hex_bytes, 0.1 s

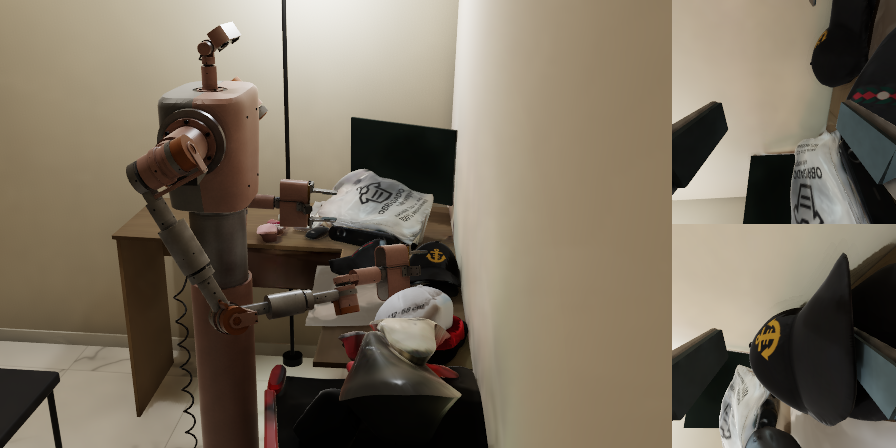R 245 779 1781, 78 15 61, 7 95 -31, 78. L -10 662 1972, 99 3 -10, -3 100 0, 78. Camera 873, 0 34 94, 100 0 0

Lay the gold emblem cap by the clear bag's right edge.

8067FD80E80E7FF7FF000800800800800800800001
